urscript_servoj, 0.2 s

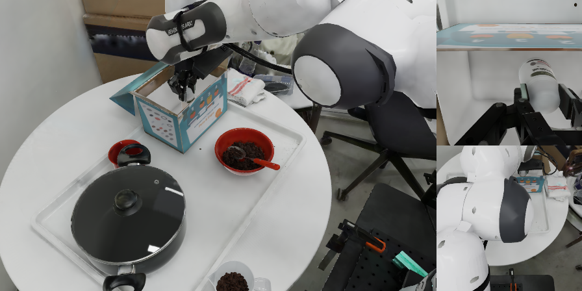R joints -2 49 -16 -76 13 129 -21, 740 -187 124, 7 -3 -100, -2 100 -3, 37. Camera 221 381 749, 39 -54 -74, -81 -58 0
servoj([-0.0434, 0.8506, -0.2814, -1.3332, 0.2308, 2.2502, -0.3709])
rq_move(148)

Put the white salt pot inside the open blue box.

servoj([-0.0863, 0.9515, -0.2327, -1.2802, 0.2746, 2.3373, -0.4084])
rq_move(255)
